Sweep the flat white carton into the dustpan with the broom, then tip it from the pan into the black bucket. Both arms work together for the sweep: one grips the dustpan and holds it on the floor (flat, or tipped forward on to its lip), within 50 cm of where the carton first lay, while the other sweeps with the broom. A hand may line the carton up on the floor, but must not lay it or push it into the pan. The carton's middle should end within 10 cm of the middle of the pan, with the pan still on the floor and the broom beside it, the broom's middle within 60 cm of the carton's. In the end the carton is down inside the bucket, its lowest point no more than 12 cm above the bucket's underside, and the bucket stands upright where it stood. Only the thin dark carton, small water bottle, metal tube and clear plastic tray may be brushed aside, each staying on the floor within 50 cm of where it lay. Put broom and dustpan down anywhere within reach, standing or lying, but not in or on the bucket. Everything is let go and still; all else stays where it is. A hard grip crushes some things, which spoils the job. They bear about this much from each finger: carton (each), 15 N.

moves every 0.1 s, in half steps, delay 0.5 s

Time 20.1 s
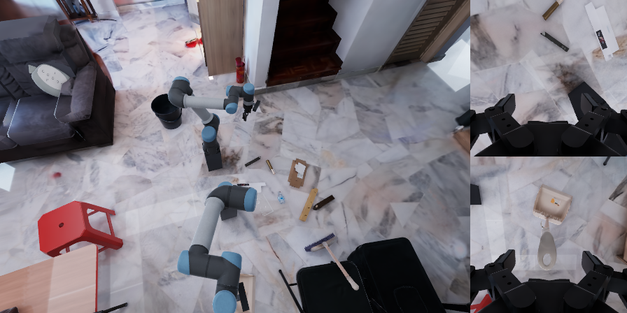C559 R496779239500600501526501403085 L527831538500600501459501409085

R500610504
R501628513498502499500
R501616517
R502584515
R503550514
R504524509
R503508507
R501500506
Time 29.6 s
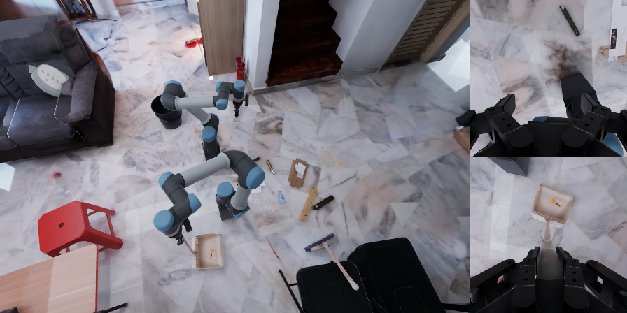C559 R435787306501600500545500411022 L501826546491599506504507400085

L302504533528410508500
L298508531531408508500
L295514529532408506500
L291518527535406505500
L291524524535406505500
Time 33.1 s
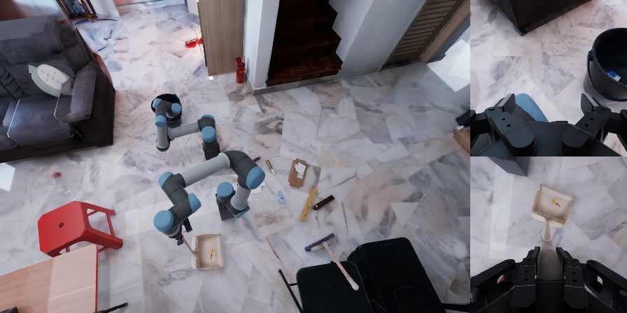C559 R435787305501600500545500411022 L347859554438574525538501593085

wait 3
L500494493
L502480471499496502500
L505458439496492502500
L511430403494486506500
L523404370493478507500
L539382345490472508500
L556366332489468510500
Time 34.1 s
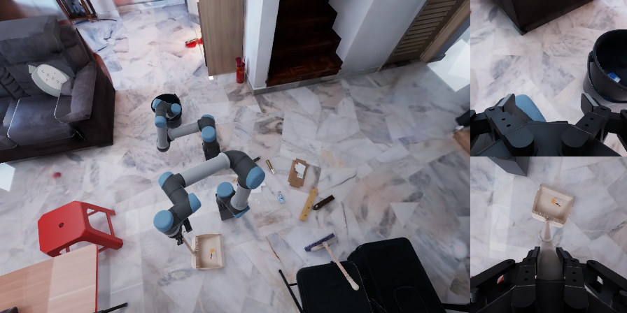C559 R435787305501600500545500411022 L346859554438575525537499593085

L572358333486464510500
L587356344485462512500
L595360364484460511500
L597370388482460510500
L591384416482460510500
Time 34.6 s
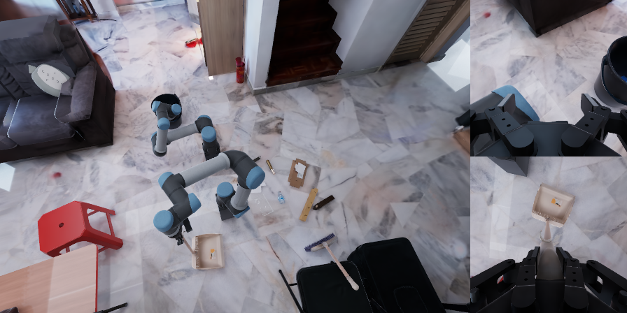C559 R435787305501600500545500411022 L348849539435573518529503596085

L581398440483462508500
L565416461483466508500
L549434474487472506500
L533452485488480504500
L520470494492488502500
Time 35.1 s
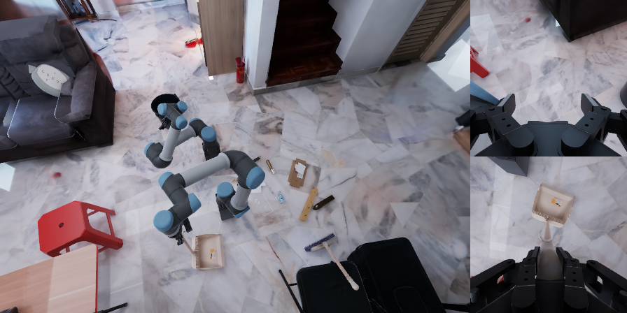C559 R435787305501600500545500411022 L361829515429570499509511599085

L511482498494494501500
L507488500
L503492502
L502494501
L502496501
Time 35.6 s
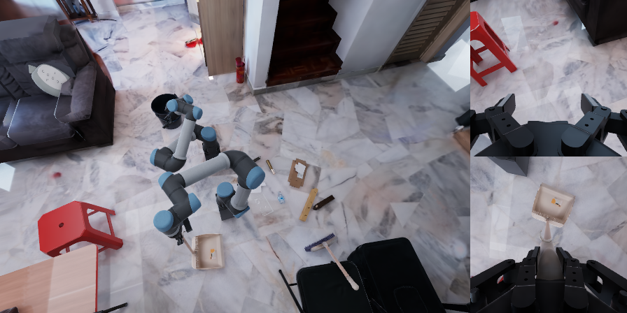C559 R435787305501600500545500411022 L371817508428567480491519598085

hold
hold
L503500499502496501500
L506498494500486504500
L514494490495472511500
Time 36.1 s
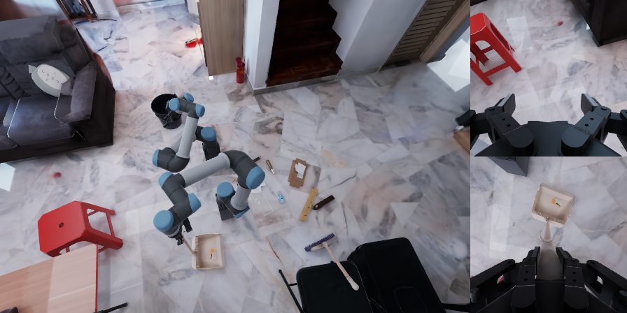C559 R435787305501600500545500411022 L371815508428566479490521597085

L521492482491454518500
L526492474487436525500
L530496467481420530500
L529506462477406537500
L524518454472396541500
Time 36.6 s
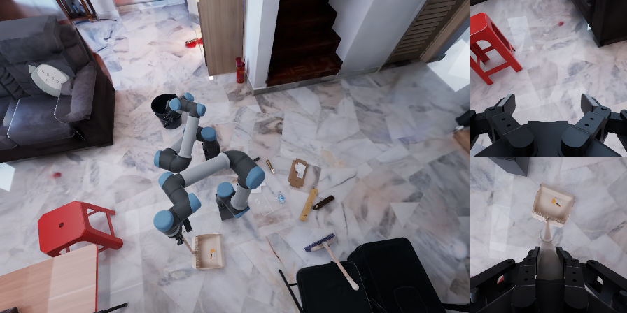C559 R435787305501600500545500411022 L372815508428566476487521597085

L517534442465392544500
L512552429460390545500
L509568414453390544500
L508582397450394542500
L514592381445400539500
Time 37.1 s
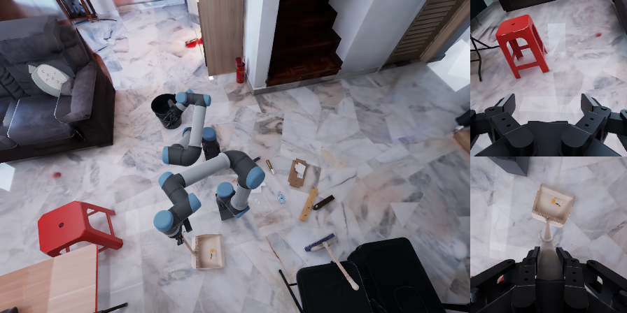C559 R435787305501600500545500411022 L376813504435552444448523582085

L523596370444408533500
L532596367445418527500
L540590369449430520500
L545580380455442514500
L545566398465454511500
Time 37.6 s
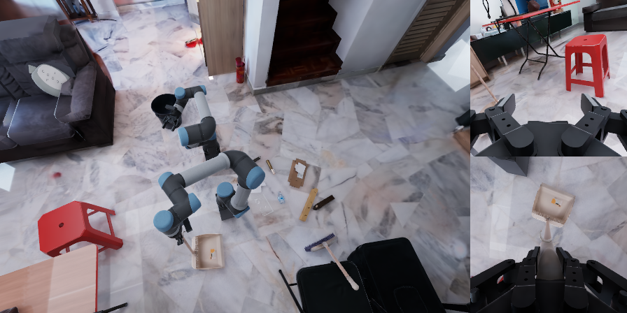C559 R435787305501600500545500411022 L377821494466526410411520540085

L538548425474468507500
L527530453483480504500
L517516473489488502500
L510506488494494501500
L506502494
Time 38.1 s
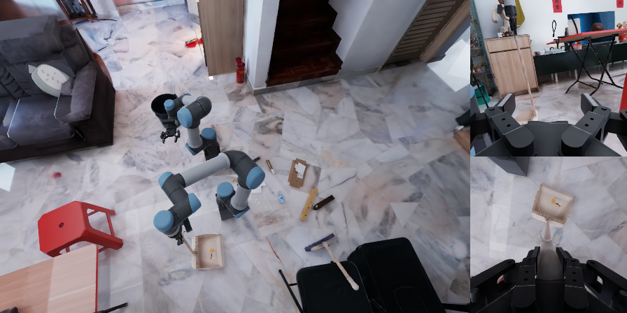C559 R435787305501600500545500411022 L382836473507496400401511492085

L504500498
hold
hold
hold
hold
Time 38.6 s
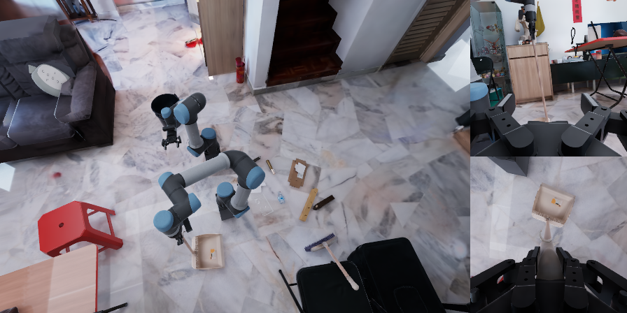C559 R435787305501600500545500411022 L385840467516490402402509483085

hold
L499500502
L492508497506494499500
L483520494510486499500
L469536485519478500500
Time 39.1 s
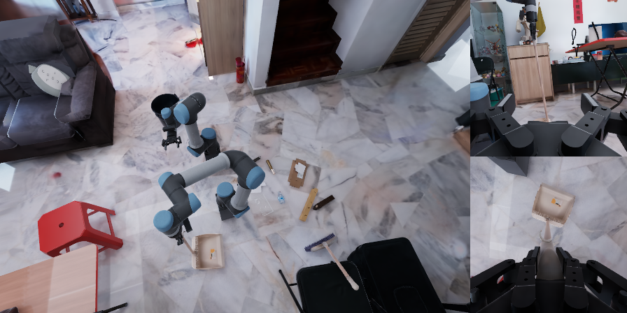C559 R435787305501600500545500411022 L385840467517489402402509482085

L452554475526468500500
L433570460532462501500
L414584438539454506500
L396596411542450508500
L383606374545446514500
L375616334546444517500
L376620287544442523500
L407594321532456520500
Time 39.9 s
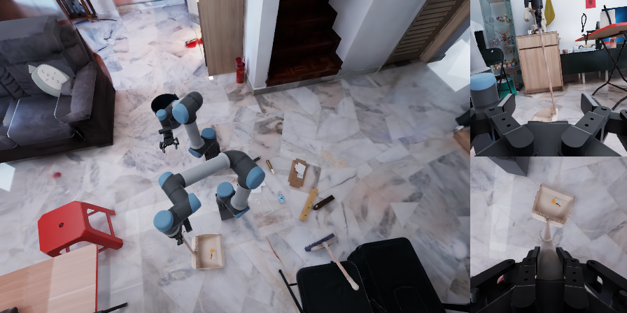C559 R435787305501600500545500411022 L380847464531500405406512469085

L420594282528456523500
L440596240526458526500
L459576285518466521500
L479582236517464525500
L492558299510474518500
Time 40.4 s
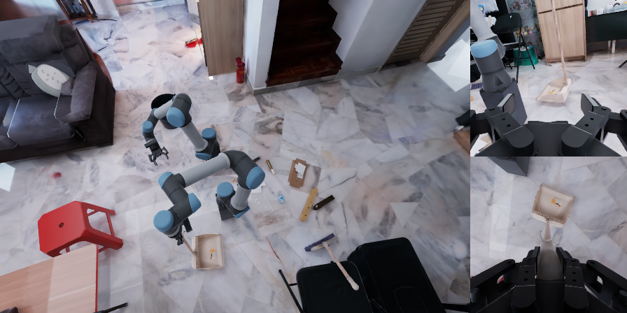C559 R435787305501600500545500411022 L363863443556525421417515446085

L517566248509470523500
L519550304507478516500
L552558249504472519500
L546544304502478515500
L585552253501474517500
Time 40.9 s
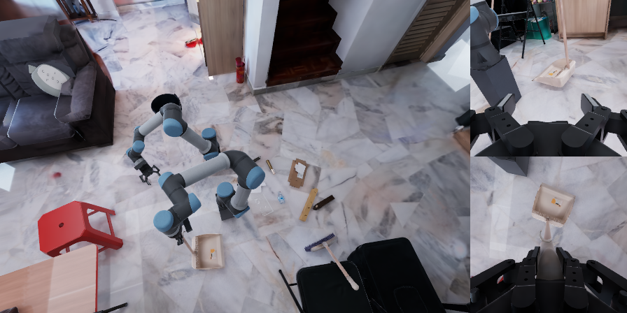C559 R435787305501600500545500411022 L355876409566540436427513433085

L571540308499480513500
L613548264498476515500
L594536318495482511500
L635542282494476513500
L609530335495482508500
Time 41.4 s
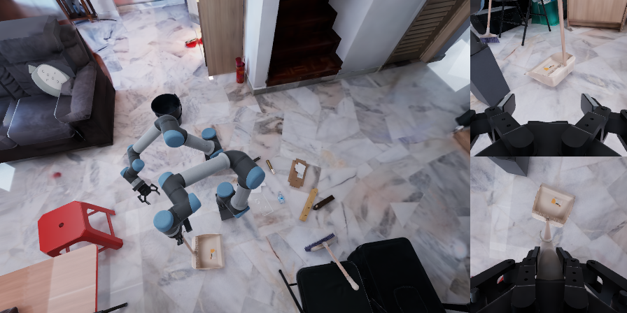C559 R435787305501600500545500411022 L360884377570548447436509424085

L648536307494478510500
L680536297492476509500
L651530335493482507500
L670530335491480506500
L670526354491482506500
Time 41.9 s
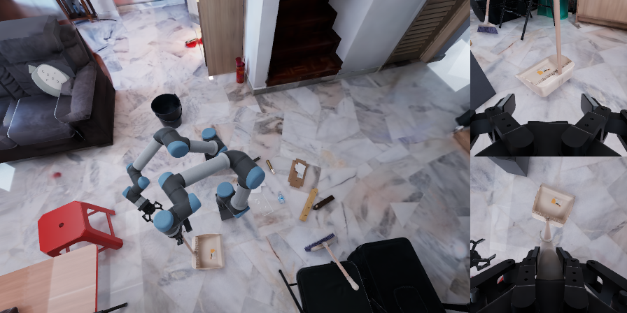C559 R435787305501600500545500411022 L376890347572552454444504417085

L662524371492484505500
L635518398493486503500
L595512432494490501500
L559508459497494501500
L531504477
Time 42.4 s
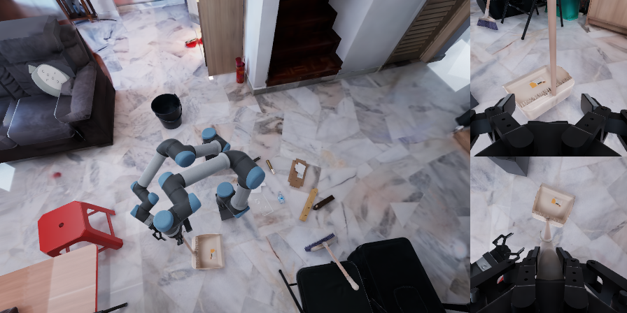C559 R435787305501600500545500411022 L396894324574554459452499412085

L516502486
L510502492
L507502493
L506500494
L502500497
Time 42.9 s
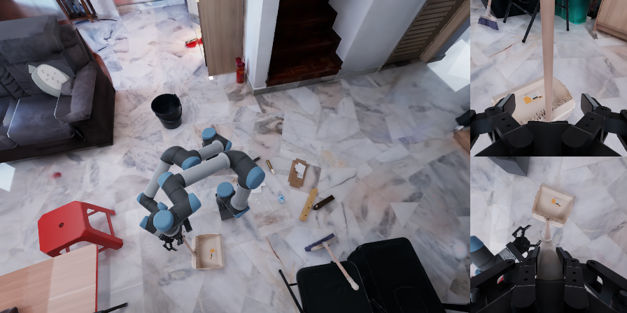C559 R435787305501600500545500411022 L414897310575554463458496409085

hold
hold
hold
hold
L527520487
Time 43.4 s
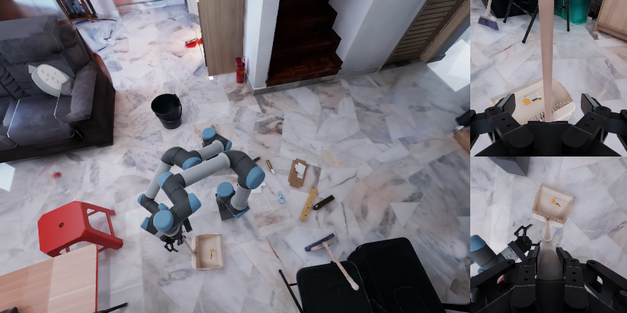C559 R435787305501600500545500411022 L415897309576554463459496409085

L580558463
L608576452
L598568458
L570548471
L543528484
L521514492
L511508498
L506504499
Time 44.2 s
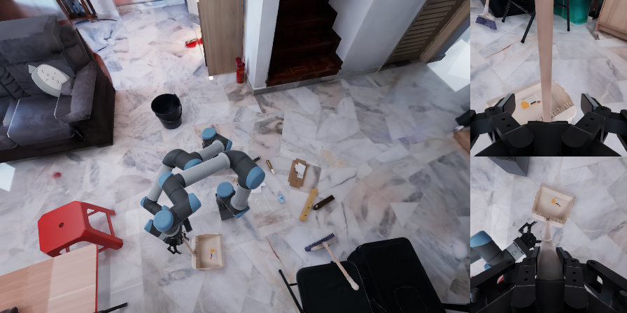C559 R435787305501600500545500411022 L424903305575554463458495409085

hold
hold
hold
hold
L497500501500500500460
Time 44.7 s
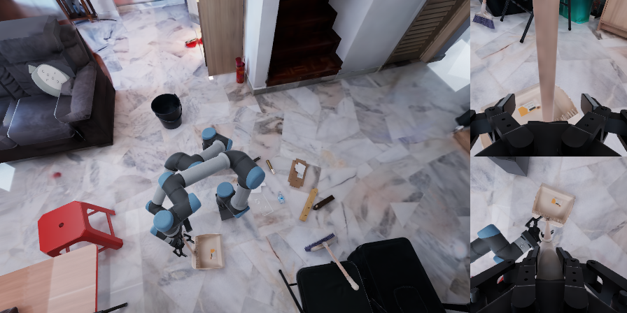C559 R435787305501600500545500411022 L429907303576554463458496409085

L497498501500500500460
L497498501501500498460
hold
L497498501500500500460
L497498501500500500460
L497500501500500500460
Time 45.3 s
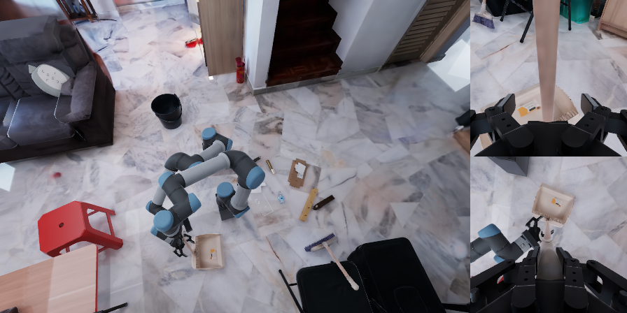C559 R435787305501600500545500411022 L429907302576554463459496409085

L498500499500500500460
L500500500500500500463
L500500500500500500476
L500500500500500500483
L500500500500500500483
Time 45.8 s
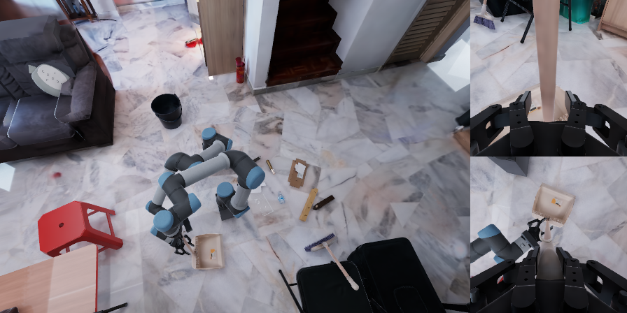C559 R435787305501600500545500411022 L429907303576554463459496409037

R500500500500500500540 L500500500500500500483
R500500500500500500540
R500500500500500500540
R500500500500500500540
R500500500500500500540
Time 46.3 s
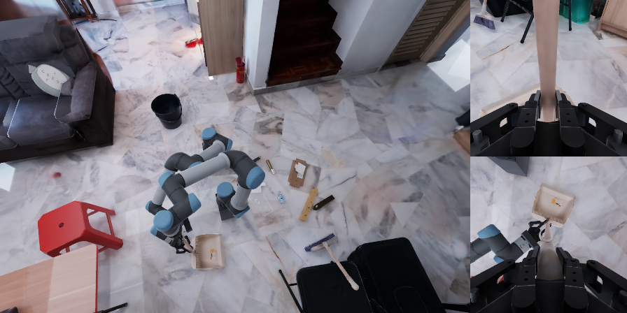C559 R435787305501600500545500411022 L429907303576554463459496409017

R500500500500500500540
R500500500500500500526
R500500500500500500523
R500500500500500500518
R500500500500500500507
